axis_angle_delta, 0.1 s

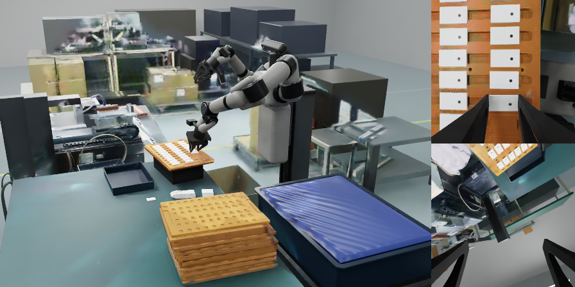R 278 -253 404, 76 3 -65, 31 86 40, 89. L 353 -63 121, 11 -44 -89, -99 -13 -6, 34. Camera 923 1758 846, -33 -88 -34, -94 35 0

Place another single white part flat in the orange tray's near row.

left position: -0.4 0.1 -0.2; rotation: 0.19 0.96 -0.22 0.9; gripper: 3.1
